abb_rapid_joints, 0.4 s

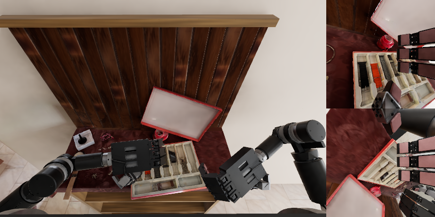R joints 126 -66 -106 -89 -56 -109 77, 327 -221 85, -54 17 -82, 20 98 8, 44, tips -24 92 161, -32 134 162, -35 158 140, -32 177 114. L joints 52 67 138 110 88 34 73, 398 61 104, -37 -55 -75, -78 62 -7, 44, tips -21 -99 157, -30 -143 159, -35 -164 134, -35 -181 106. Torso joints 154. Base. Camera 111 0 741, 69 0 -73, 0 -100 0
T_ROB_R: MoveAbsJ [126.5,-66.0,-106.0,-89.2,-56.0,-109.4,77.1], vmax, fine, tool0;
T_ROB_R: g_MoveTo 44.2;
T_ROB_R: Set_thumb [-24.3,91.8,161.1];
T_ROB_R: Set_index [-31.8,133.7,161.7];
T_ROB_R: Set_middle [-34.8,158.0,140.4];
T_ROB_R: Set_ring [-32.3,177.2,113.9];
T_ROB_L: MoveAbsJ [51.8,66.8,137.9,110.0,88.4,34.1,73.0], vmax, fine, tool0;
T_ROB_L: g_MoveTo 43.9;
T_ROB_L: Set_thumb [-20.9,-98.8,156.7];
T_ROB_L: Set_index [-29.8,-143.2,158.9];
T_ROB_L: Set_middle [-35.5,-163.9,134.5];
T_ROB_L: Set_ring [-34.9,-180.9,106.3];
Set_torso [153.5];
Set_base [0.0,0.0,0.0];

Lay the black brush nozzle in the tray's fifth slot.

T_ROB_R: g_MoveTo 43.7;
T_ROB_R: Set_thumb [-23.9,92.0,161.0];
T_ROB_R: Set_index [-31.9,133.4,161.4];
T_ROB_R: Set_middle [-34.5,158.7,140.9];
T_ROB_R: Set_ring [-32.1,177.6,114.2];
T_ROB_L: MoveAbsJ [65.4,69.0,131.1,122.6,117.4,41.2,55.1], vmax, fine, tool0;
T_ROB_L: g_MoveTo 43.3;
T_ROB_L: Set_index [-30.4,-143.0,158.8];
T_ROB_L: Set_middle [-35.8,-163.3,134.0];
T_ROB_L: Set_ring [-35.2,-180.2,105.9];
Set_base [0.0,0.0,0.1];
